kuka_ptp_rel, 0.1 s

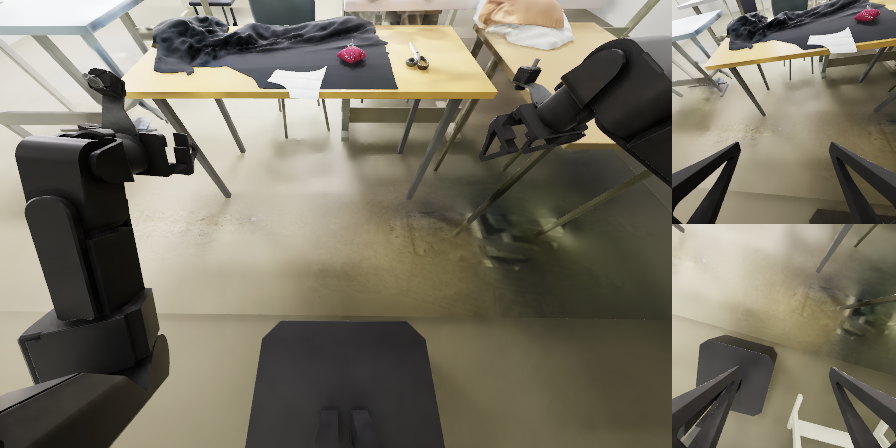R joints -51 56 48 -104 -68 -23 90, 559 -315 115, 21 9 -97, 26 -97 -3, 100. L joints 11 -24 13 120 20 -3 -77, 546 356 137, 83 10 -55, 3 -99 -15, 99. Torso joints 140. Base. Camera 218 27 413, 50 0 -87, 0 -100 0

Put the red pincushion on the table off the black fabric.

R: PTP_REL {A1 -0.49, A2 0.21, A3 0.50, A4 0.00, A5 0.00, A6 -0.07, A7 -0.38}
R: GRIP(99.4)
L: PTP_REL {A1 0.00, A2 -0.87, A3 -0.01, A4 0.11, A5 0.33, A6 0.29, A7 0.09}
